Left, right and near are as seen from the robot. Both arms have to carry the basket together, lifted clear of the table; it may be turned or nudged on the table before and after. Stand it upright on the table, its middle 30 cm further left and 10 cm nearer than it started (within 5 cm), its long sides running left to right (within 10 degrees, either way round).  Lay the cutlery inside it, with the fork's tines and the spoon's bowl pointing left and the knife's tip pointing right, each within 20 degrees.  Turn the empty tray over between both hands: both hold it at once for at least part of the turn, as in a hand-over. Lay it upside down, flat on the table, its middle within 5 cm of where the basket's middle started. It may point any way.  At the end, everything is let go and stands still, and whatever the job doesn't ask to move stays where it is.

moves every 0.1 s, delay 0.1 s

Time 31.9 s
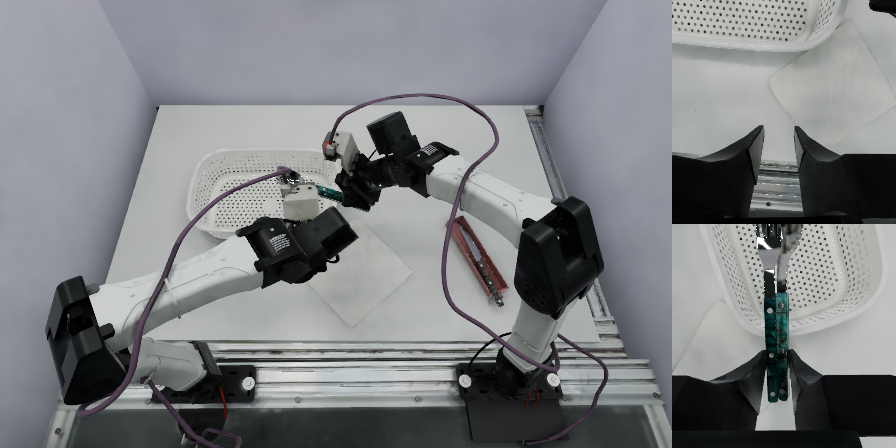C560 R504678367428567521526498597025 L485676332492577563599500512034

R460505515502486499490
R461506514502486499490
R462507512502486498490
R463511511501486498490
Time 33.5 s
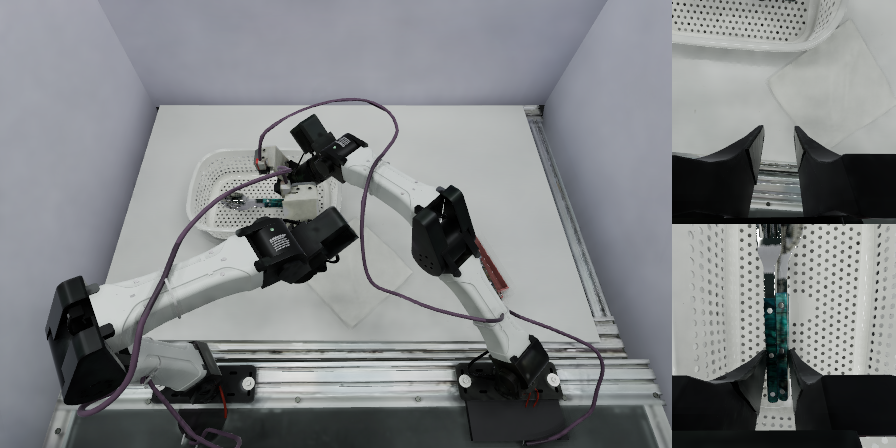C560 R471699376429570500497497600025 L485676332492577563599500512034

R500530507504501497490
R501529506503500497490
R501527506503500497490
R500525506504500498490
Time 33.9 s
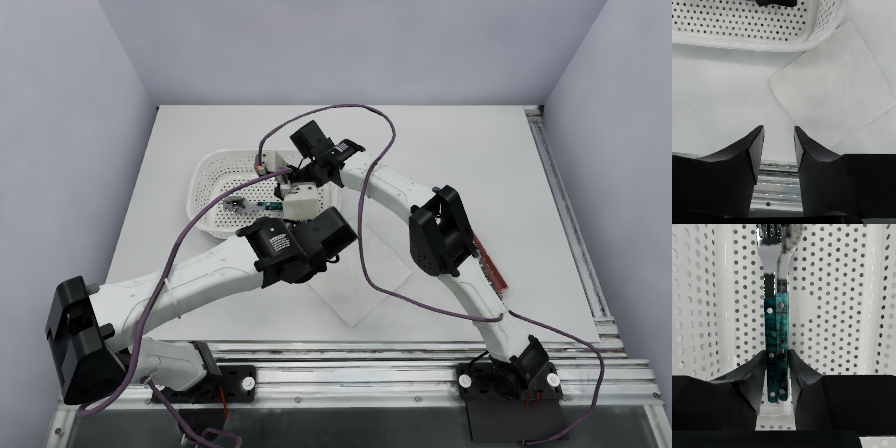C560 R471703376430571500497498600025 L485676332492577563599500512034

R501524506504501498490
R501523506504501498490
R501518506504501498490
R500513506504500498490
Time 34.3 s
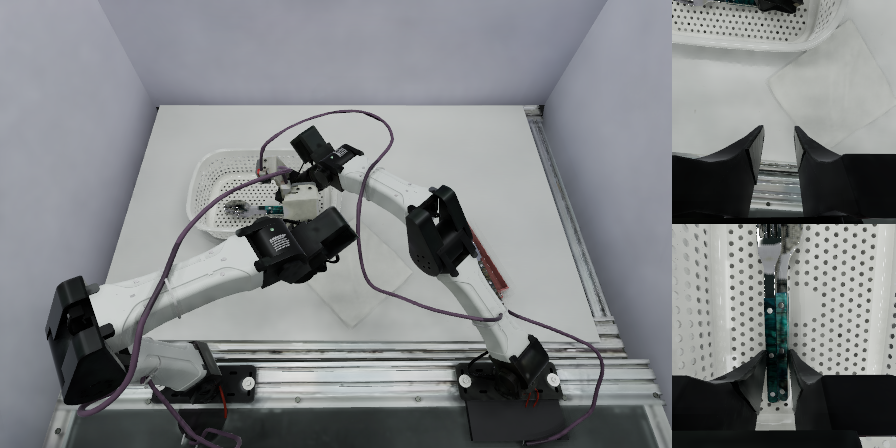C560 R471707376430571499497498600025 L485676332492577563599500512034

R501513506503500498490
R501513505503500498490
R501513505503500498490
R501512505503500498490
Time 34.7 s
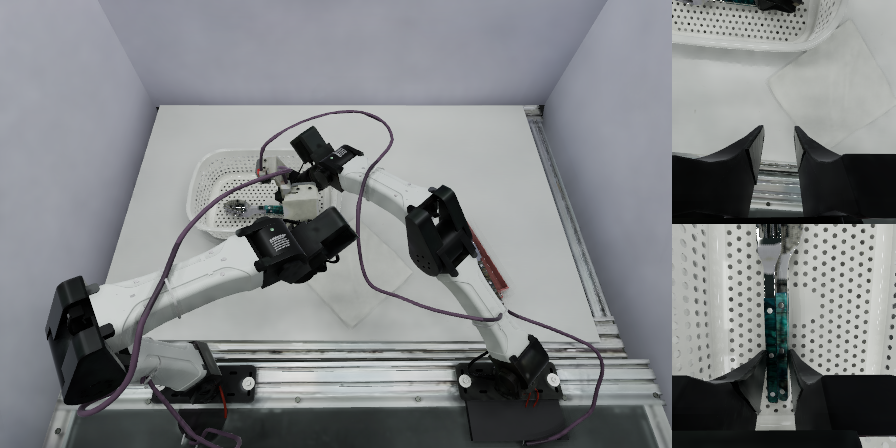C560 R471707376430571500497497600025 L485676332492577563599500512034

R501511505503501498522
R501509504502501498522
R501505502502501499521
R501504500
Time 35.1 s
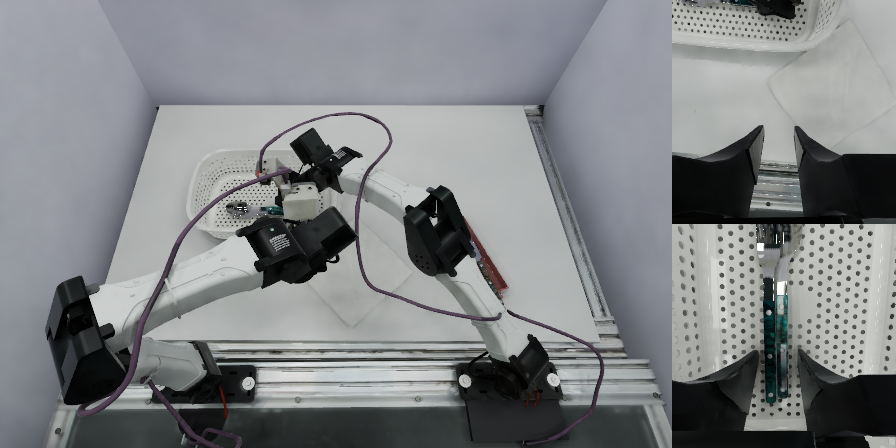C560 R471709378430572502497494600044 L485676332492577563599500512034

R502505498
R502502498
R502501498
R502501498
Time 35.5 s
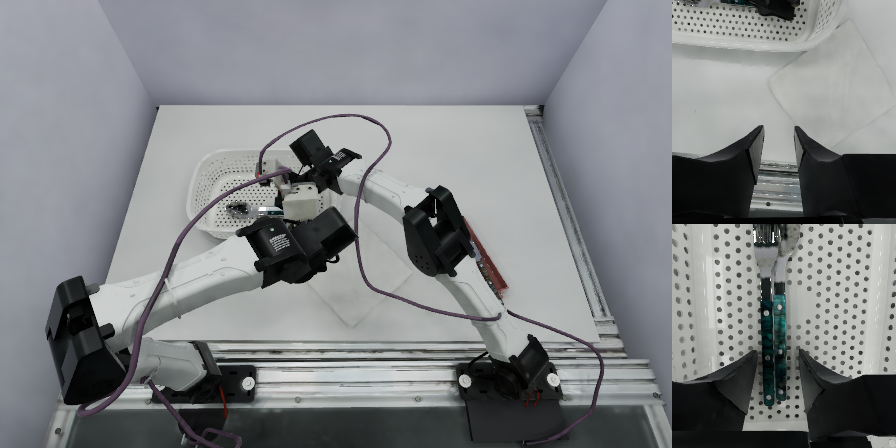C560 R471710378431572503497493600045 L485676332492577563599500512034

R502501498
R502501498
R502501498
R502501498
R502501498
R502501498
R502501498
R502501498
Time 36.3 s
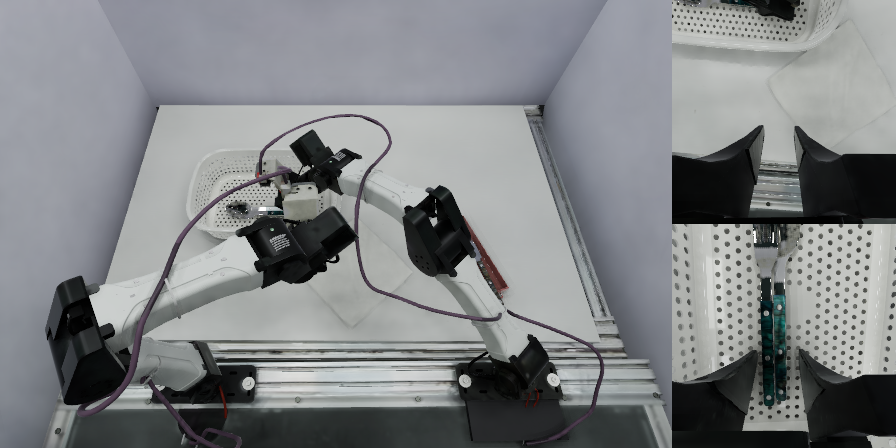C560 R471710378430572503497493600045 L485676332492577563599500512034

R502501498
R502501498
R502501498
R502501498
R500483500
R499465501
R504443500499499502500
R505426503501499506500
R514426497500500507500
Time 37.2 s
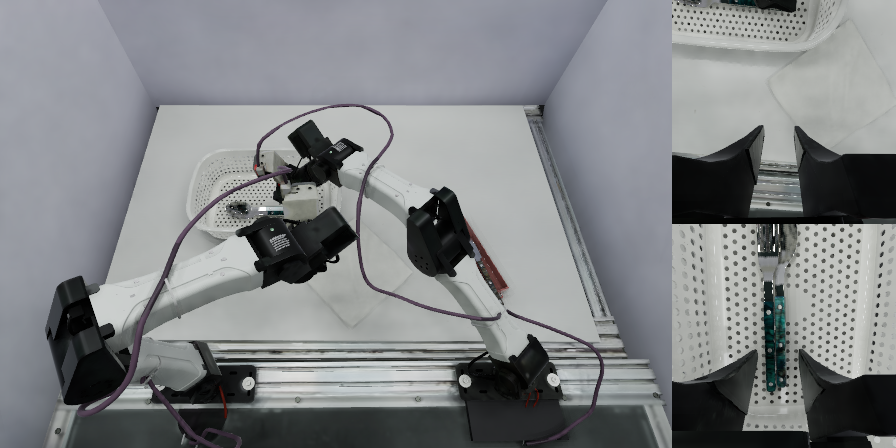C560 R471702378432573502497495600045 L485676332492577563599500512034

R520417495500501509500
R514421499502500511500
R520428499503504511500
R526446496502507509500
